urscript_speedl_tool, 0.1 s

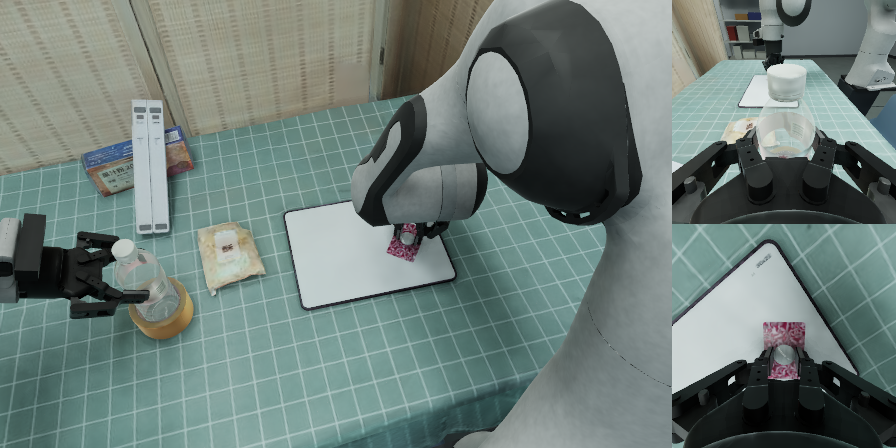R 150 771 502, 0 100 -1, 92 0 -40, 27. L -299 662 351, 88 43 20, 22 -1 -98, 62. Camera 803, 1 83 56, 100 -1 0

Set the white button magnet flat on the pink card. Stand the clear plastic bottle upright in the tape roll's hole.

speedl(in_tool([0.000, 0.000, 0.000, 0.00, 0.00, 0.00]), a=5) # right
rq_move(255) # right
speedl(in_tool([0.000, 0.000, 0.000, 0.00, 0.00, 0.00]), a=5) # left
rq_move(189) # left
